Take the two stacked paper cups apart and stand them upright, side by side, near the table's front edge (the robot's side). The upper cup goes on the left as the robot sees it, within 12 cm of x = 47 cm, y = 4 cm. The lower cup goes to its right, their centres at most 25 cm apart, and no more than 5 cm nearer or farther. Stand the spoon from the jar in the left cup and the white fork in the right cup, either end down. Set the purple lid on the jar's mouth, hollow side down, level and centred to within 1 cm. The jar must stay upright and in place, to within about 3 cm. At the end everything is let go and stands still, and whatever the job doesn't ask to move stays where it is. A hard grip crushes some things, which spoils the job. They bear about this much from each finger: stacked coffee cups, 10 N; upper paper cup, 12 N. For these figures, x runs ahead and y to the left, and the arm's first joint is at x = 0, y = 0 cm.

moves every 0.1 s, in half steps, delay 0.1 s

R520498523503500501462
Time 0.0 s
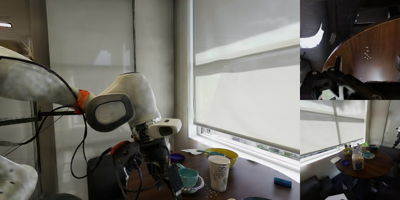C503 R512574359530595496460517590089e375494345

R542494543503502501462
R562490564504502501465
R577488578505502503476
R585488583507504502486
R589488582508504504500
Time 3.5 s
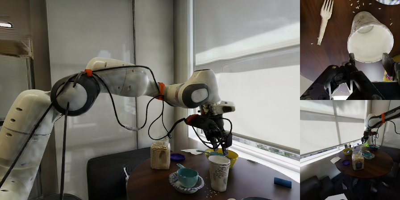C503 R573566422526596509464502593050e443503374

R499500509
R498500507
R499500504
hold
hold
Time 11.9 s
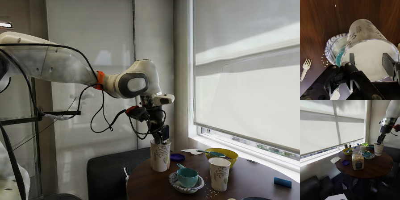C503 R508561422519598510453500588050e392490352

R448552507506498492500
R448550509506500492500
R454548509506500492500
R461542509506500494500
R476526510506502494500
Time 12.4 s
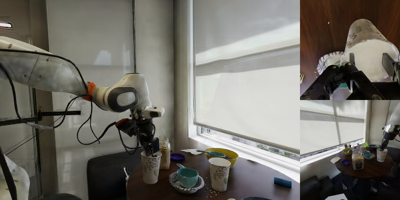C503 R499573421520598510451501587050e387491349

R487520511506502494500
R496514514506502494500
R501512515506502494500
R503510516506504494500
R506506517506504494500
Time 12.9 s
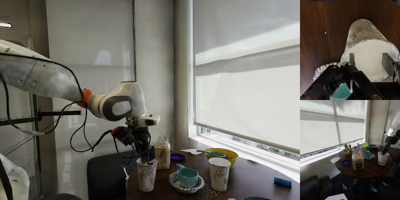C503 R496579420520597511450501587050e385491348

R508504516506504494500
R508502516506502494500
R510502518506502494500
R510504518504502494500
R510500518505502496500
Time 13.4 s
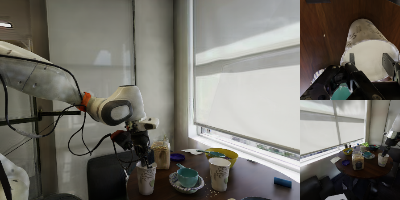C503 R496582420521597511450501587050e385491348

R508500516505502496500
R508500516505502496494
R508500516505502496494
R508500516505502496495
R510494518505502496500
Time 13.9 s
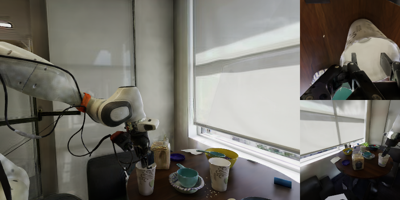C503 R495583420521597511450501587044e385491348

R510492516
R500500500500500500500
R500500500
hold
hold
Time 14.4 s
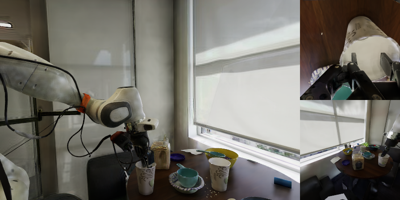C503 R496582422523597512450500587044e385491348

R501470497
R501442497
R527422497500502500500
R549410496
R573430492499504503500
R592458490497506505500
R604484490496504506500
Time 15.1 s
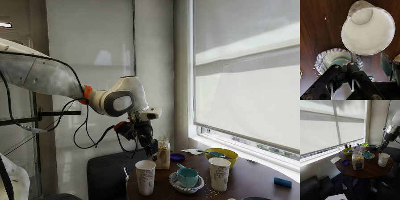C503 R503570423526596514453500588044e387491349

R586500492494502508500
R589504493494500506508
R595500495494500506508
R604494495495500504506
R588494492495500504500
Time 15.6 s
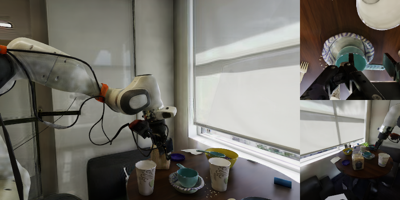C503 R518571423525596513456499590052e399489356

R590496493495500504500
R595496493495500504500
R605494492495500504500
R586494492495500504500
R590496491493500504500
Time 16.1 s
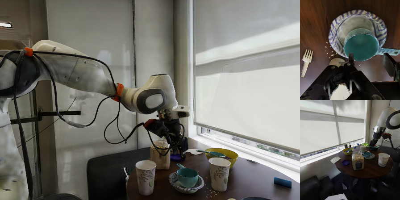C503 R534570424526596513459499591052e410490361

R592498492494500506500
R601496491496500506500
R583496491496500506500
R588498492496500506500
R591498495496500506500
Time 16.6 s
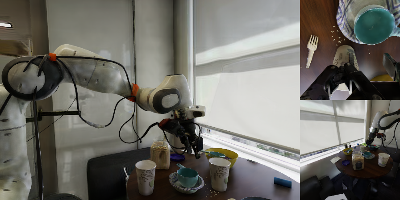C503 R548570424526596511461500592052e422493366

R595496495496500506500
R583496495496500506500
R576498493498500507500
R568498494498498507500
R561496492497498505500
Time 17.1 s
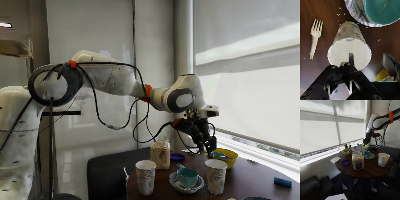C503 R561570424526596511464499593052e433497371

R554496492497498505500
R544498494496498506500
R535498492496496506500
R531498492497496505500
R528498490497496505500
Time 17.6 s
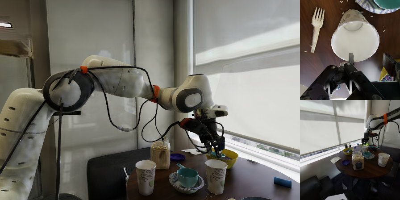C503 R568570425526596510465500594052e439501373

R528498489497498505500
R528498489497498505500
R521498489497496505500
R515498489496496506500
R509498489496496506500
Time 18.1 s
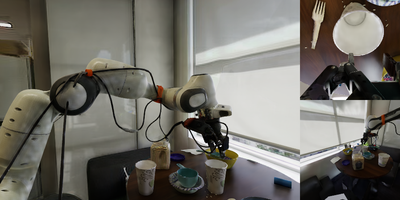C503 R572570425526596510466500594052e442503374

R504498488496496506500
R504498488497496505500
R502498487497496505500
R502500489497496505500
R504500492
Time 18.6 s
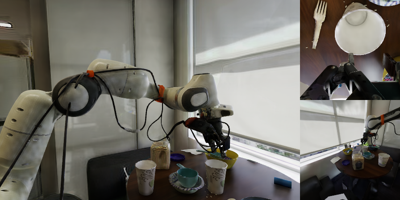C503 R572570424524597509464500593052e443503374

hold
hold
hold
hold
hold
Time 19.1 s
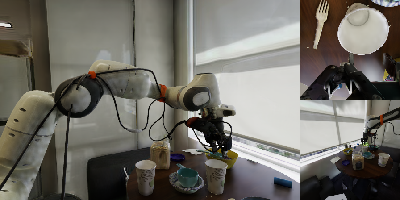C503 R573570423523597509464500593052e444504375

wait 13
R490504495
R484510489
R477514482500502500500
R471518478
R470520474
R470520474
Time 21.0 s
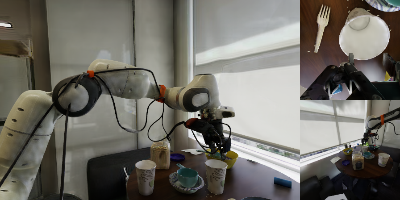C503 R570572421522597508464500593052e443503374

R478516480503502495500
R485510488503502495500
R492514494502502493500
R497520497502500493500
R499526498
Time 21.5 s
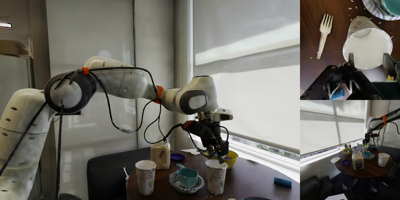C503 R568574419522597509465500594052e440501372

R499528498
R500528500
R500528500
R503530501
R503534501
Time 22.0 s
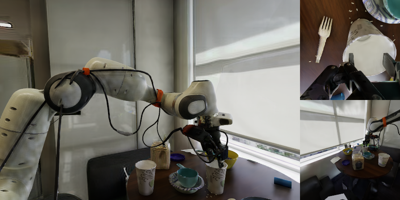C503 R567578419522597509465500594052e440501372

R504538501
R505540503
R505532503
R505524503
R505504503
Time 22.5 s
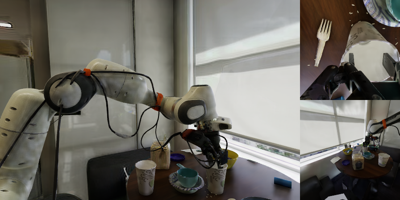C503 R567582419523597509465500594052e440501372

R505486503
R505468503
R505450503
R503430501
R501418502
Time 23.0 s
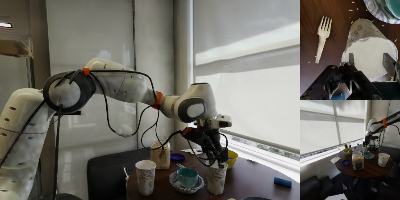C503 R568577419524597509465500594052e439500372

R500436500
R503462501
R503486501
hold
R503506501
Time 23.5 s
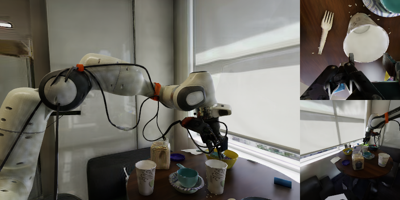C503 R567569419524596510465499594052e438500371

R504504501
R505504503
R505504503
R505504503
R505502503
R504500501
R504498501
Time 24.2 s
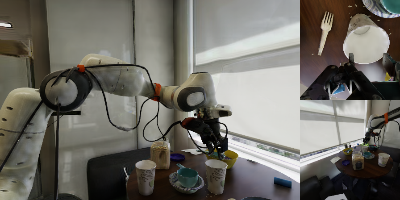C503 R568569419524597510465499594052e438500371

hold
hold
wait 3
R499518496
R497538497
R497546497
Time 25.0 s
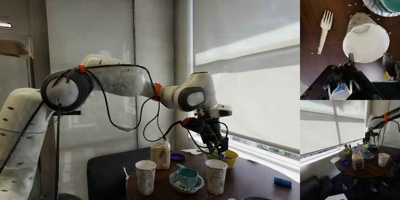C503 R568570419524597509465499594052e439500372

R499550496
R501548497
R501542497
R501530497
R499524498
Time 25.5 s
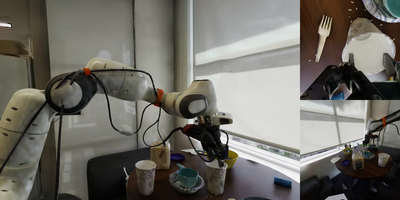C503 R568578419522597509465500594052e441501372

R499522498
R499520498
R499522498
R499524498
R499522498
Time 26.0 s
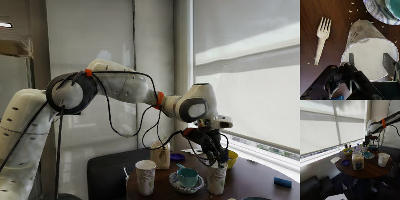C503 R568581419522597508465500594052e441502373

R499518498
R499512498
R499510498
R499508496
R499508498
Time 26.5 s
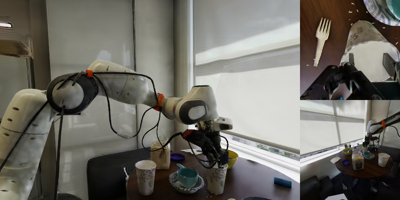C503 R568582419523597509465500594052e441502373

R497508497
R492508496
R490506495
R490506495
R492504496
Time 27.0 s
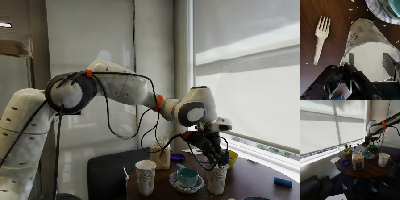C503 R568583419525596510465500594052e440501372

R497502497
R499502496
R499502496
hold
R501492497
R503480497
R503458497
R504436499
R504414501
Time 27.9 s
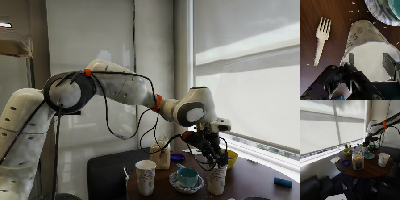C503 R568582418524597509465500594052e439501372

R506396504
R506412506
R506436506
R506460506
R509474508
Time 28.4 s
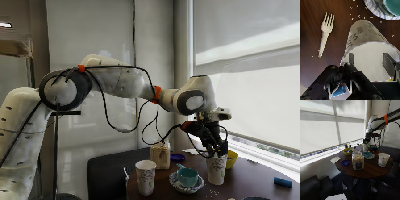C503 R567572418525596509465500594052e438500371

R509478508
R509478508
R511478509
R511484509
R511492507
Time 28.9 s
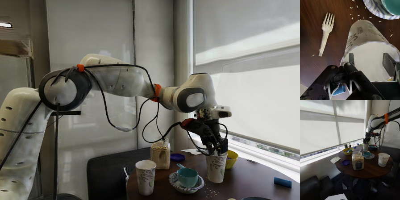C503 R568569418524597509465500594052e438500371

R508500506
R506504504
R501504502
hold
hold
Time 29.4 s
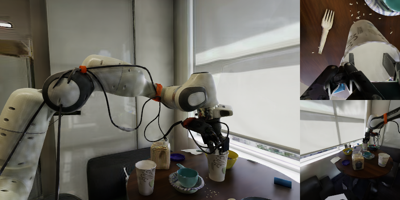C503 R569570419524597509465500593052e439500372

R496496499
R496498499
R496498499
R497498499
R497498499
R497498499
R497498499
R497498499
R497498499
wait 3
R497502497
R497502497
R474502479
R449500460
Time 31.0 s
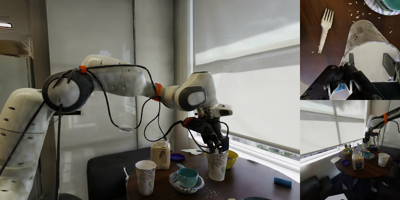C503 R568569419524597509465500594052e437499371

R428498444501502502500
R419494434
R415494429
R416496427
R418500426503498495500
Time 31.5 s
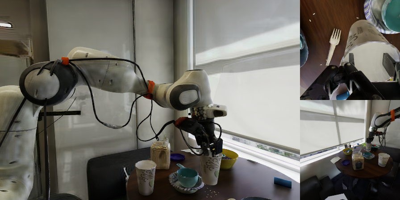C503 R556568409521597508467499595052e427494366

R420504426502496493500
R425504428502496493500
R423506433502496493500
R421506436502496493500
R432506447502496493500
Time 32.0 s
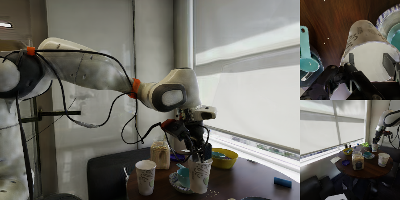C503 R541569396521597507468500595052e412490359

R428506455502494493500
R423508460504494492500
R444506472504496492500
R442508479504496492500
R439510487504496492500
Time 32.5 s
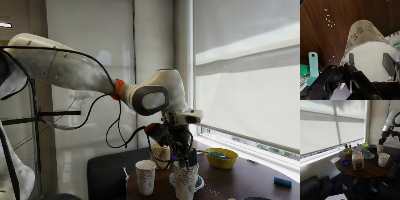C503 R528571390521598507468500595052e399489354

R435516495504496492500
R429516501504496492500
R435520507504498492500
R444520508504500492500
R463514508504500492500
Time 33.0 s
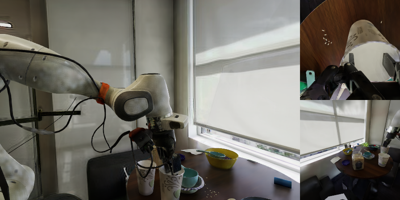C503 R515575390520598508467499594052e389490350

R480518504504500492500
R495520504504500492500
R504520505504500492500
R508518506504500492500
R510516505504502492500
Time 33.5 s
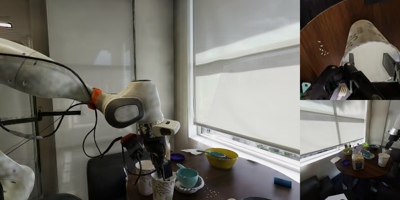C503 R510580390521597508466499594052e384491349

R513514506502502493500
R515510506502500493500
R515508506503500495500
R516510505504500494500
R519506506504500494500
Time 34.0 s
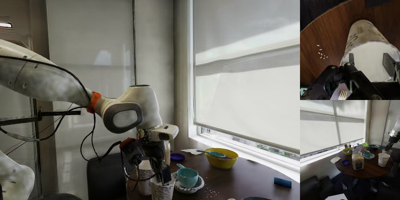C503 R509583390521597508466500594052e384491349

R519502506504500494500
R519502506503500495492
R518502504503500495492
R518502504503500495494
R519500506503500495500
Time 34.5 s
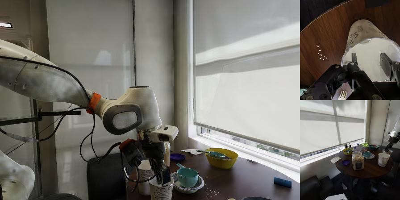C503 R510583390522597508466500594044e384491349

R516498505
R500500500500500500500
R500500500
hold
hold
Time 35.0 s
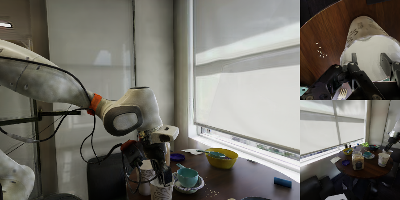C503 R511584390523597508466500594044e384491349

R496468499
R492440496
R490408508498494501490
R485384518497486503490
R487382544494472506493
R490390565490458508500
R496404582487448511500
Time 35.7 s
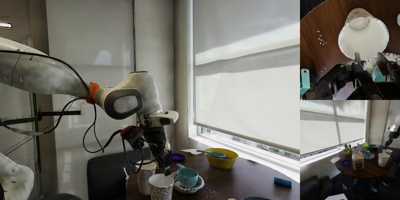C503 R511567395524597509458502591033e384491348

R501416590485444513500
R507432595485444513500
R513442595486446515500
R512458574488456515500
R511466576488458515500
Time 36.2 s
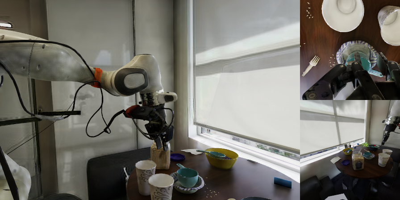C503 R511555410518598507433507574033e391490351

R509468583490454514500
R505472572492462513500
R505476583492460513500
R505480589490456514500
R503484579492460513500
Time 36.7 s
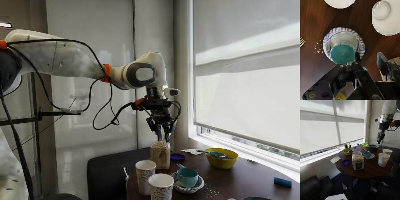C503 R513552423513599504418508556033e402489357

R504488587492458513500
R505490591492456513500
R504490581492462513500
R507490589492460513500
R508490592489456512500
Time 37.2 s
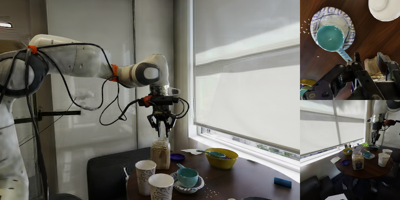C503 R514552437508600502407507537033e412490365

R507488582491460511500
R507488584489460512500
R510490579489460510500
R510488575489462510500
R508490556492470509500
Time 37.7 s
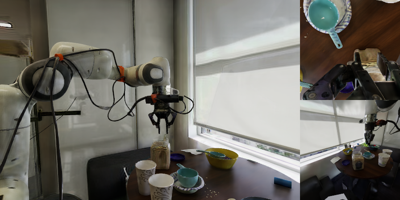C503 R515552452505600498401505515033e422494374

R508490548492474509500
R505488540494476508500
R504488537494478506500
R501488535494480506500
R499488530494482506500
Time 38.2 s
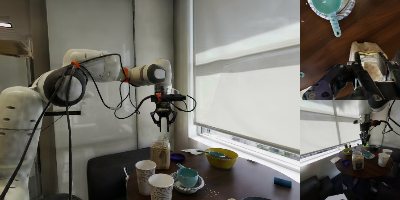C503 R517552459503600496400503504033e428498381

R499490528494482506500
R498490526496482506500
R498490524496484506500
R497490522496484506500
R496490514496488506500
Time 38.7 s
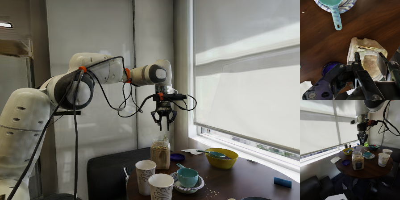C503 R517552464503600494400502497033e431500385

R495492510497490505500
R495492504497492505500
R492492503497492505500
R492490501497492505500
R492492501497492505500
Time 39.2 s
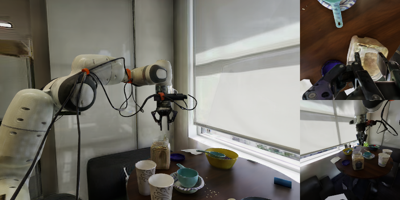C503 R518551465502600494400502495033e433502386

R494492502499494504500
R497496503
hold
hold
hold
